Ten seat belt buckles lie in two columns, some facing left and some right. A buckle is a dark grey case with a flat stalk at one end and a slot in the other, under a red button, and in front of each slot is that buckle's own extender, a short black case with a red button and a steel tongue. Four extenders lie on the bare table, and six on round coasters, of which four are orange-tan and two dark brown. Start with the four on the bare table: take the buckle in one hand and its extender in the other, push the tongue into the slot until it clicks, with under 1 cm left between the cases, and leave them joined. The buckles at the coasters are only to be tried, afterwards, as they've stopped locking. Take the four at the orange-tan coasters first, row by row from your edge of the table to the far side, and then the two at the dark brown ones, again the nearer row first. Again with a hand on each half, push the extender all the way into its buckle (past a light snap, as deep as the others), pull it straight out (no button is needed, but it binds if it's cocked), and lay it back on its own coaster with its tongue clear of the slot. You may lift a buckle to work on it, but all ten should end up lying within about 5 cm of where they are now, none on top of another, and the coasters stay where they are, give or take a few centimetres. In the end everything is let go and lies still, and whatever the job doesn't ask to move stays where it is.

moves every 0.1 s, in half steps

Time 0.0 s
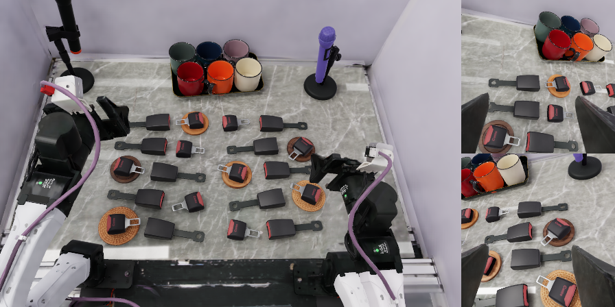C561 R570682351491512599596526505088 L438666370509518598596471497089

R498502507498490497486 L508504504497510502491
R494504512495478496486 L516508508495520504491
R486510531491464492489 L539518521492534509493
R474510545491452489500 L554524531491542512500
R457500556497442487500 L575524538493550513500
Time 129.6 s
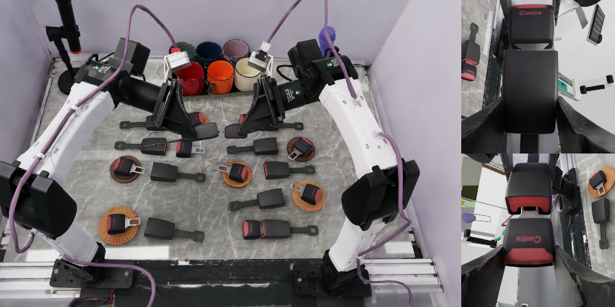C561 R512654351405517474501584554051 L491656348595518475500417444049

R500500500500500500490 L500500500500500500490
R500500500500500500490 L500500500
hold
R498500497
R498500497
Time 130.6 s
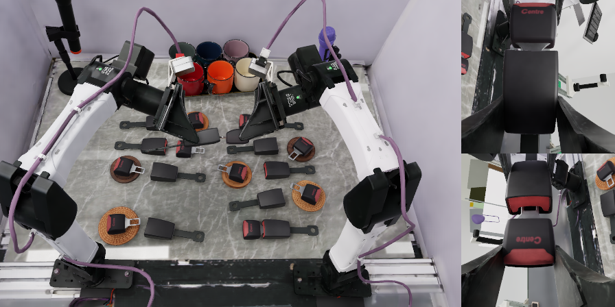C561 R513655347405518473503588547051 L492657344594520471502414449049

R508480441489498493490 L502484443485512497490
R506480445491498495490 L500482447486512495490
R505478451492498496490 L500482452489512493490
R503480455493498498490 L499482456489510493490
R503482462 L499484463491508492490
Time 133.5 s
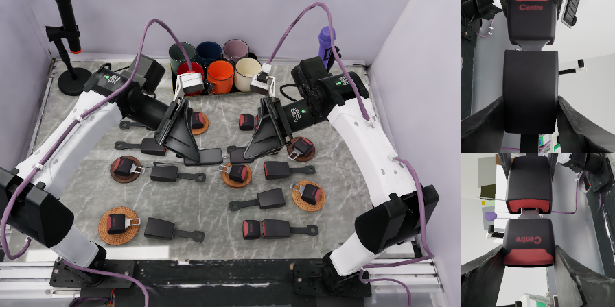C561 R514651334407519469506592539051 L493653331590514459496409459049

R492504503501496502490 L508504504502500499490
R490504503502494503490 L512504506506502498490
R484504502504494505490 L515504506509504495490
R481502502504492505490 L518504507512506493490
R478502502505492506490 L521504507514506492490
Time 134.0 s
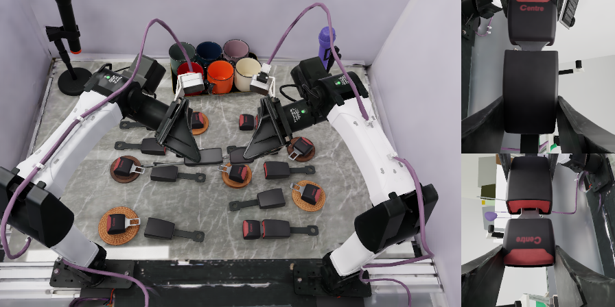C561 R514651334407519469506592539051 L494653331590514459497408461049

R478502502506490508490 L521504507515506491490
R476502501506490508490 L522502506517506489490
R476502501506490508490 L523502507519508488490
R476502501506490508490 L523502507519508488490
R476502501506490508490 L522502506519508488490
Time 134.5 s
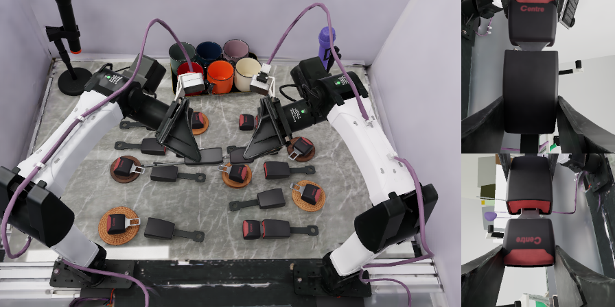C561 R514652334407519469506592539051 L494654331590514459497408461049

R476502501506490508490 L522502506517508489490
R476502501506490508490 L522502506517508489490
R476502501506490508490 L522500506517508489490
R474500500506490508490 L522500506519508488490
R474500500506490508490 L522500506519508488490
R474500500507490509490 L522498506519508488490
R474500500507490509490 L522498506519508488490
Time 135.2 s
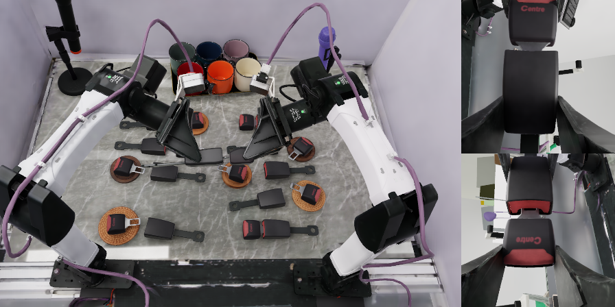C561 R514652334407520470507592539051 L494654332590514459497408462049

R474500500507490509490 L524498504519508488490
R474498500507488509490 L522498503519506488490
R474498500507488509490 L522498503519506488490
R474498500507488509490 L522498503519508488490
R474496500507490509490 L521498504519508488490
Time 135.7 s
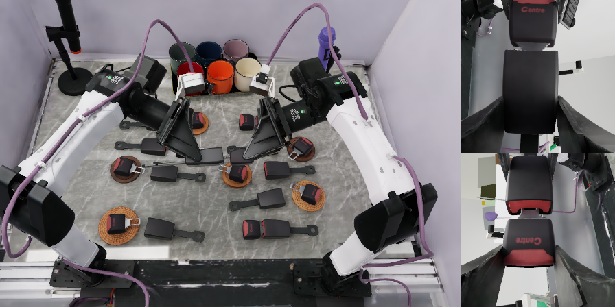C561 R514652334407520469507592538051 L494654332590514459497408462049

R474496500509490511490 L521496501519508488490
R474496500509490511490 L521496501519508488490
R472496496509488511490 L523496497519510488490
R470496490510486513490 L525496493519510488490
R468496492510484513490 L526496495520512487490
R465496491511484514490 L529496495520512487490
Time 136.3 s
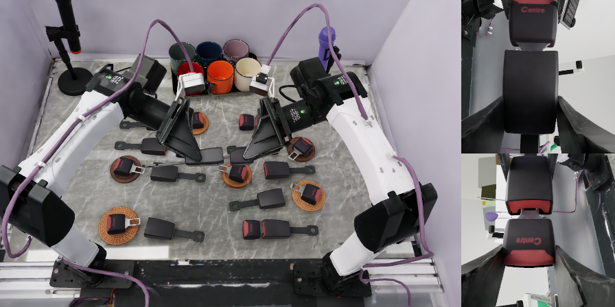C561 R514652334407520469507592538051 L494654332590514459497408461049

R465496491510484513490 L529496495520512487490
R468496492510484513490 L529496495520512487490
R472496494507486512490 L526496498519510488490
R475496497507488512490 L523496500519508488490
R475496497506488511490 L523496500519508488490
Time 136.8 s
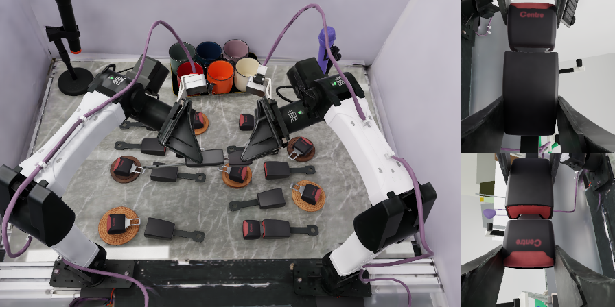C561 R513652333407520468506592540051 L495654331590514458496408461049

R475496497506488511490 L523496500520508487490
R475496497506488511490 L523496500520508487490
R475496497506488511490 L523496500520508487490
R475496497506488511490 L523496500520508487490
R475496497506488511490 L523496500519508488490
R475496497506488511490 L523496500519508488490
R475496497506488511490 L523496500519508488490
R475496497506488511490 L523496500519508488490
R482504499508494507490 L506506501515504493490
R487514500508498501490 L491516502510500500490
R474536505520496503490 L476538506521500501490
R460554511534496504490 L466556511530498502490
R449570516544494504490 L457572516542496503490
R443576521551496504490 L452580517550496502490
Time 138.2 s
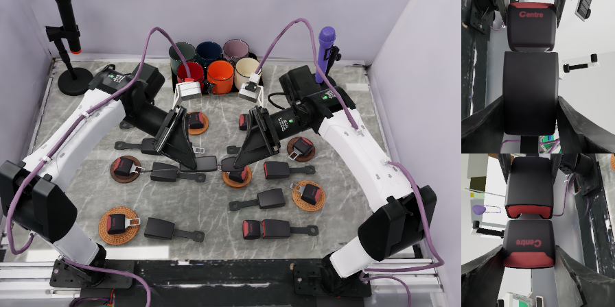C561 R509661334408521468502587549051 L491662332589521459499412453049

R439578522552498502490 L447584520554496501490
R437576523552498505490 L445582520560498499490
R436572522553498507490 L445578520563498499490
R436570525555500506490 L446578522564498498490
R437572523555500508490 L446578522564500498490
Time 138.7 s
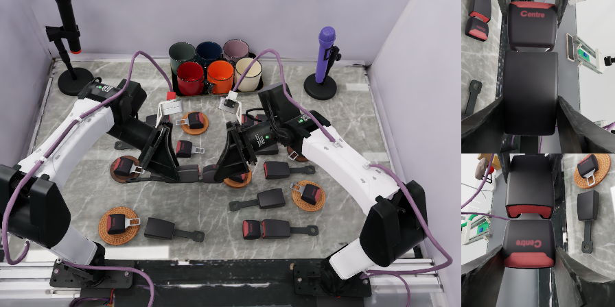C561 R499677336408527471499571570051 L481679334589533468503426433049

R438572528555500508490 L447580526564500498490
R454550525543502507490 L463556524552500498490
R452552527543500507490 L462558527553500500490
R451558528545500509490 L460564526556500500490
R457546523539498508490 L466552521546498500490
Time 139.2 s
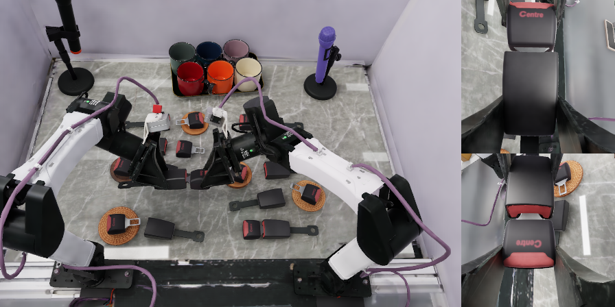C561 R492690338408531476497554584051 L473691336589539477504443418049

R453554524542498508490 L462560522547498502490
R451556525545498509490 L460562526551498501490
R456546521539500508490 L466552521544500501490
R453554521542498508490 L462560522548500503490
R451556525545500509490 L461562528551500504490
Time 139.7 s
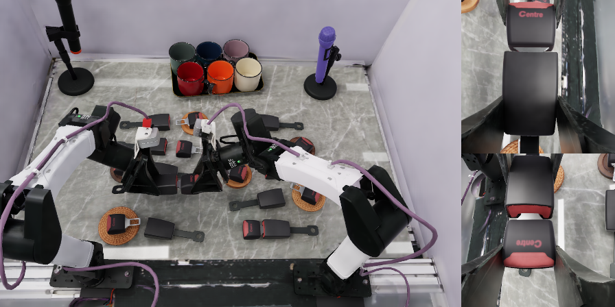C561 R486701341408533481495539592051 L467703338589544486506459409049

R456546521539498508490 L464552523544498501490
R452552522542498508490 L462560522546498505490
R451554525546500510490 L461562528551500504490
R457546520540500509490 L466552524545500503490
R453552521543498510490 L461558525546500505490
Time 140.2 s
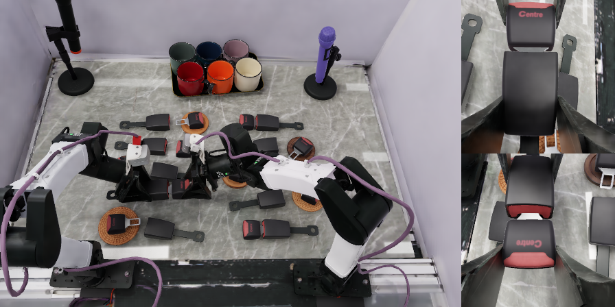C561 R479713342407535485492521597051 L461715340588548496508476403049

R451554525546500510490 L461562528551500504490
R457542520537500509490 L467550523542500503490
R464544515532500508490 L475552520537502502490
R472540516528500506490 L482548522532502503490
R478532514522500506490 L488540517526502500490
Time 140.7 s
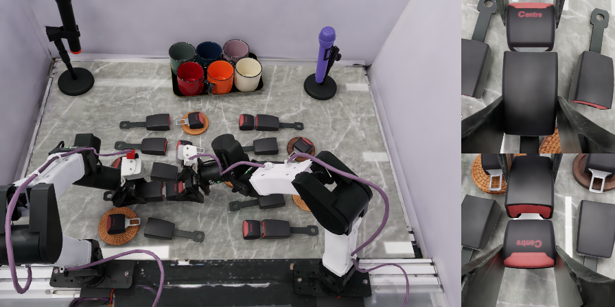C561 R474723345407535489491506599051 L456725342587549504509493401049

R481536507516500505490 L491544512518500501490
R485530507515500506490 L494538512516502501490
R486532505512500506490 L496538508513502500490
R487528503511500504490 L496536505510500500490
R487522503509500505490 L496530505512500499490
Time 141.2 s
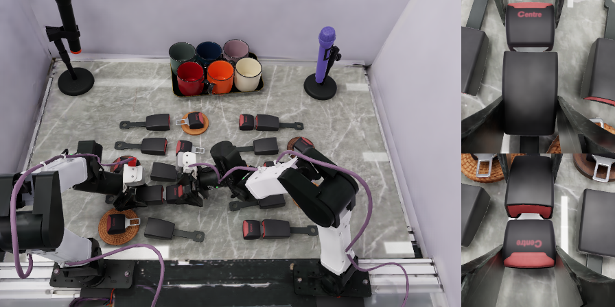C561 R474730345407535490491503600051 L455733343587549505508496400049

R487516503509500505490 L496524505510500497490
R487512503509500505490 L496520505509500498490
R487510503508498504490 L498518504509500498490
R487510500508498504490 L497518502509500498490
R487508500508498504490 L498514501507500499490
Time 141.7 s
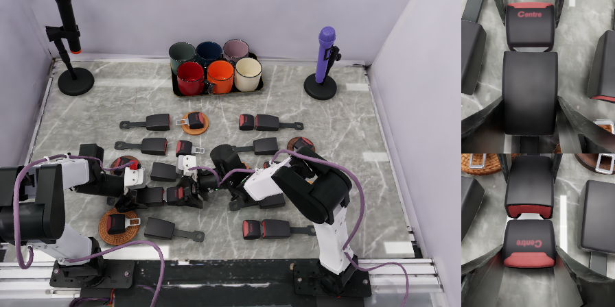C561 R474734346407535491491503600051 L455736343587549506508497400049

R487504500508498504490 L498512501506500498490
R487502500508498504490 L498508501506498498490
R489498499508498504490 L498506501506498498490
R488496497506498505490 L497504500506498498490
R488496497506498505490
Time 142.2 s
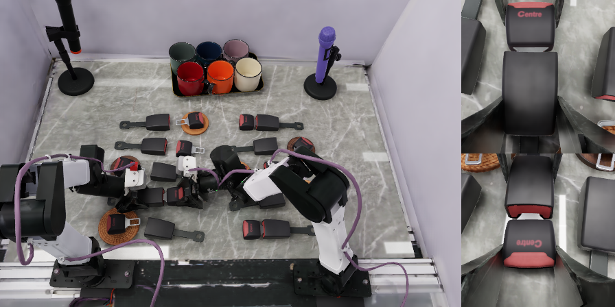C561 R474735346407535492492502600051 L455738344587549506508498400049

R488496497506498505490
R488496497506498505490
R490496497505498504490
R492496496
R492496496
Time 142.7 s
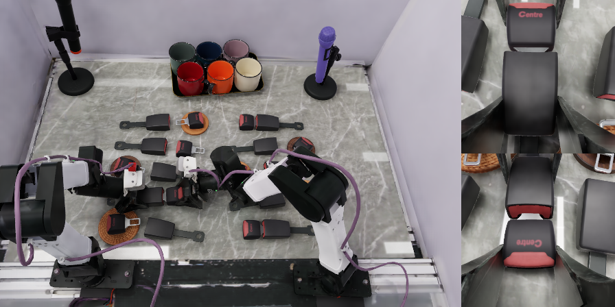C561 R473735346406534492492500600051 L455738344587548508509500400049

R492496496504498502519 L500502497501502502526
R492496496502498503519 L500502497500502500526
R492496496501498502518 L500502497501502502525
R503500508 L496504495
R513506520496506495500 L497506492494500505500
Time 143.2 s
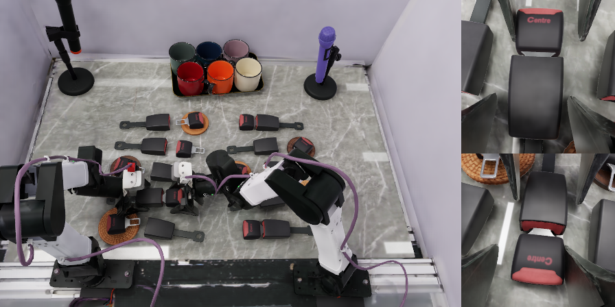C561 R470734342406531488487497599068 L455737345588546509509503400074

R513508520496506495500 L495506494494500505500
R512506519496506495500 L495506494494500505500
R509506511498504497500 L495506494494500505500
R504504505 L495506496496500505500
L496506498
